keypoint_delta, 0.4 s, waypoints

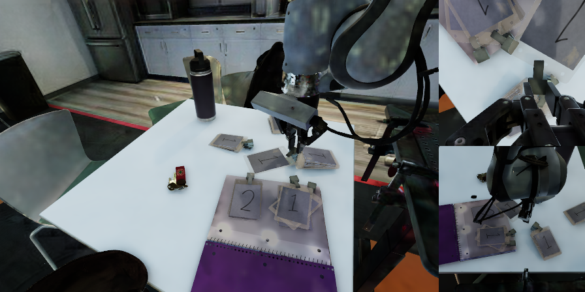R 178 364 451, 7 100 4, -64 1 77, 20. Camera 467, -5 61 79, 100 7 0

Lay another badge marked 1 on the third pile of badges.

R406514631488498487539500465
